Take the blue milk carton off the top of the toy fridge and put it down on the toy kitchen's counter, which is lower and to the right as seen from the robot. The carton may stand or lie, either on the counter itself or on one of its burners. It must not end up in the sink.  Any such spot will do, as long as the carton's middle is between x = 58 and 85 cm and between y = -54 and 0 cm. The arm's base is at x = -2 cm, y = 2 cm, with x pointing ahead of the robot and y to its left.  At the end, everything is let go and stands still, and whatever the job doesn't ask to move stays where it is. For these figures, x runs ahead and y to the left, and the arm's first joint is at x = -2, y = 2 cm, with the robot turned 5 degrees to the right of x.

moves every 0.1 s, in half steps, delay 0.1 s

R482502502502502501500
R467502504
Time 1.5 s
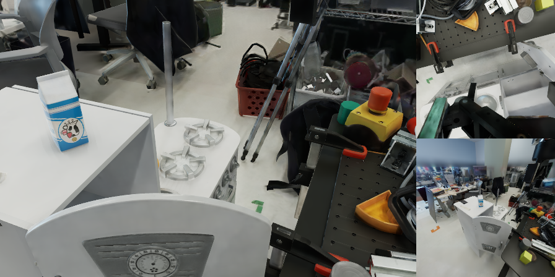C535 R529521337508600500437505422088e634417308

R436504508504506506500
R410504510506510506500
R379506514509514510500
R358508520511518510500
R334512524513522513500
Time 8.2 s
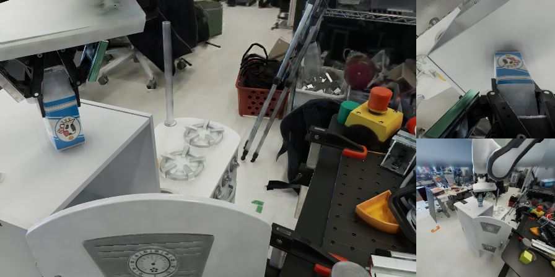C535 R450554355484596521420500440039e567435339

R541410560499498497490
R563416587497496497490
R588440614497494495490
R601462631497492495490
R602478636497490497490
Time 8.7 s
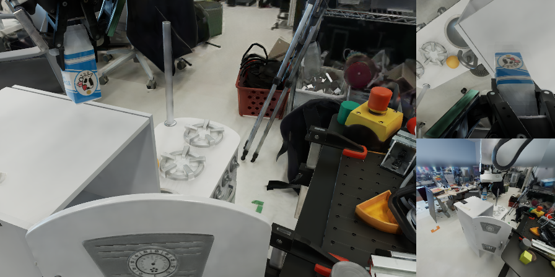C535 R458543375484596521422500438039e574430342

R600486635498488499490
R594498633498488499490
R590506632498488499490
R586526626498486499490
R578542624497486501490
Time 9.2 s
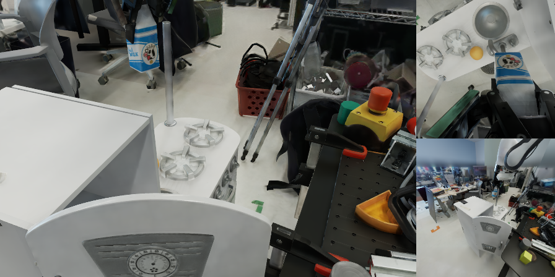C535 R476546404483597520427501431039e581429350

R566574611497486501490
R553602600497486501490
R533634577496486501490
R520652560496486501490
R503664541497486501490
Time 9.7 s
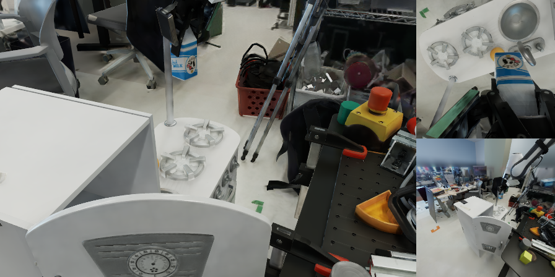C535 R490566423482597517434501425039e580437361

R488668534499486502490
R482670530501488503490
R478672528501488503490
R475674530502490501490
R473674529504492501490
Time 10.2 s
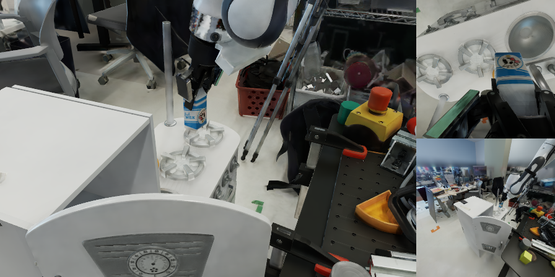C535 R493600425480597514440499420039e572456374

R471672530504496501490
R470668528
R468652527
R466638526
R466612526
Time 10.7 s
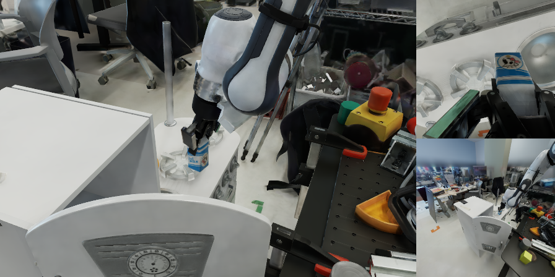C535 R494631426481597513441499419039e565480379

R466592525
R468564525
R471542524
R473520523
R474506521
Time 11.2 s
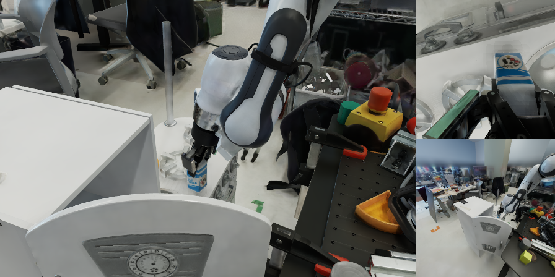C535 R492644427480597513442499419039e563494380

R477498519
R480496516
R483496513
R484496511
R486498510
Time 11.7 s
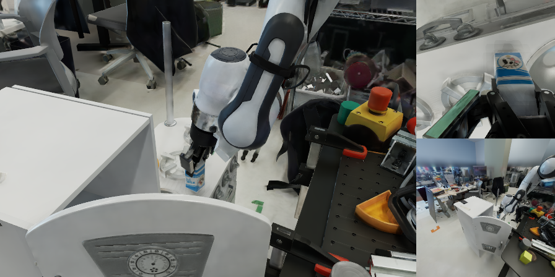C535 R491644428479597515442500418039e562496380

R492500506
R497502503
hold
R504502501
R504500499
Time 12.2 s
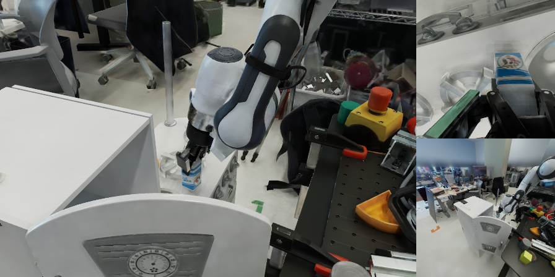C535 R489644429479597515441500419039e562497379

hold
hold
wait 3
R500504500
R499508497
R496512499
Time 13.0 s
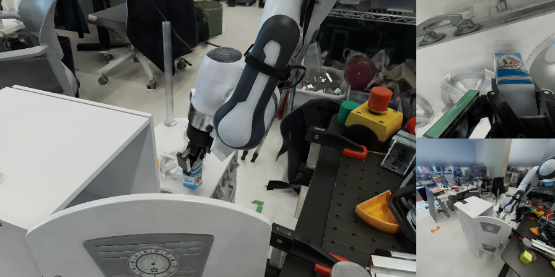C535 R490645429480597515441500419039e562498379

R494518498
R494522498
R494522498
R494522500
R494522500
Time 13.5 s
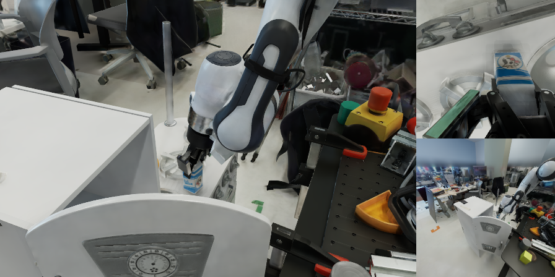C535 R490647429480597515441500419039e561499379

R494522500
R494522500
R494522500
R500500500
R500500500
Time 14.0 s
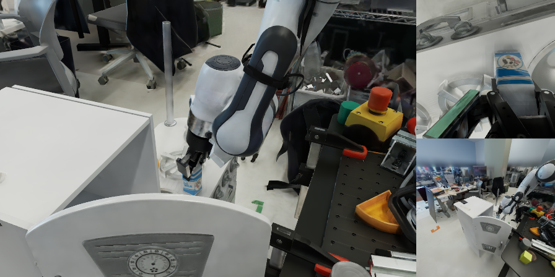C535 R489649429480597515441500419039e561501379

hold
hold
R501500498500500500540
R501498498500500500540
R503496499500500500540
R503496499500500500540
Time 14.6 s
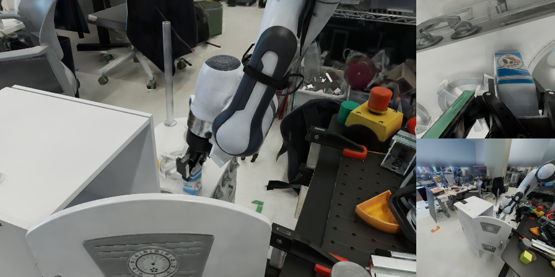C535 R489649429480597515441500419055e561501379

R503486497500500500532
R506478496500500500524
R511456491500500500515
R517434487500500500506
R523406481
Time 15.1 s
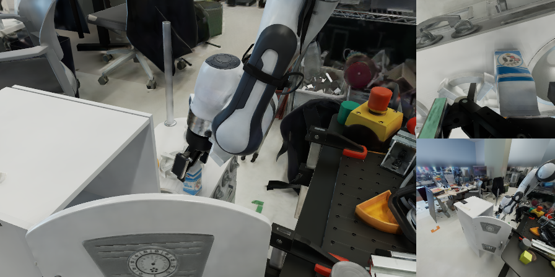C535 R489646429480597515441500419088e561498379

R529384476
R532382473
R536388470
R535410472
R532432473
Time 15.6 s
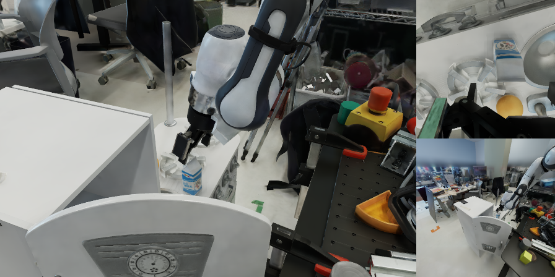C535 R491630428480597515441501419088e562484378

R525456475
R520472479
R514482484
R511484487
R508484490
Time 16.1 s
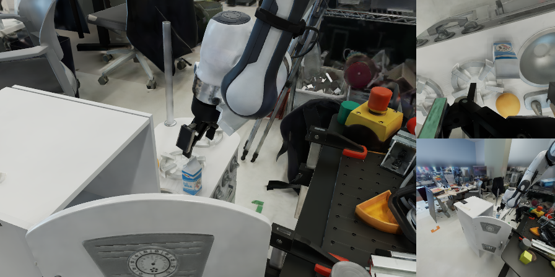C535 R494626426481597515441501419088e563477378

R505484491
R504486493
R504488495
R501492496
hold
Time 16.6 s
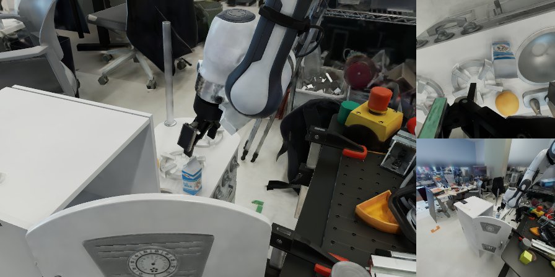C535 R494624425480597515441500420088e563475377

hold
hold
R499504502
R499504502
R499504502
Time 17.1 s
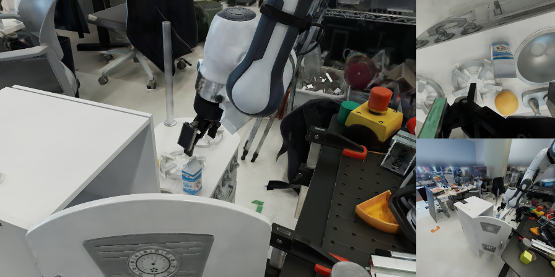C535 R495624425480597515441500419088e563475377

R497504501
R497504501
R497504501
R497504501
R497504501
R497504501
R497504501
R497504501
R497504501
R497504501
R497502501
R497502503
R497500503
R497500503
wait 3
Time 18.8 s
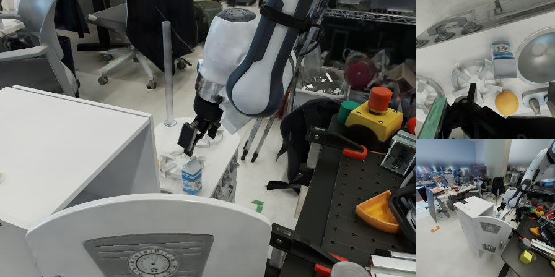C535 R494624425480597515441500419088e563475377

hold
hold
hold
hold
hold
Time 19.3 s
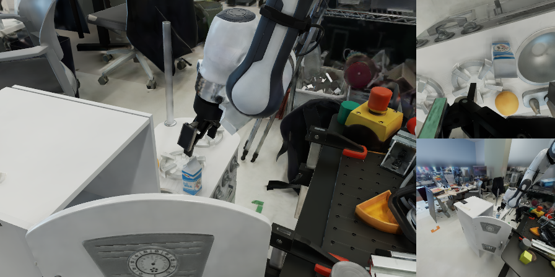C535 R494624425480597515441500419088e563475377

hold
hold
hold
hold
hold
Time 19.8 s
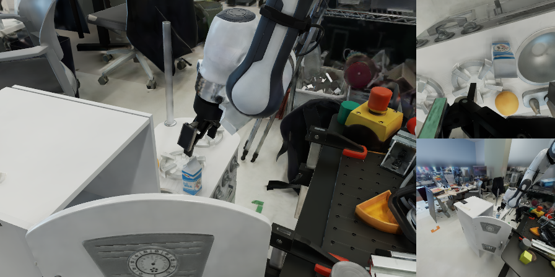C535 R494624425480597515441500419088e563475377

hold
hold
hold
hold
hold
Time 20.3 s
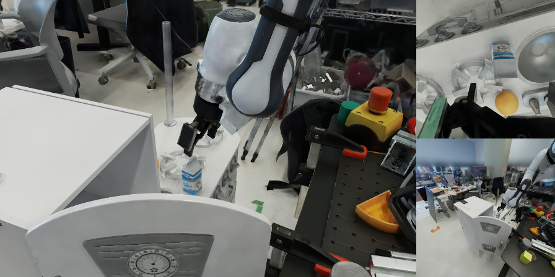C535 R494624425480597515441500419088e563475377

done
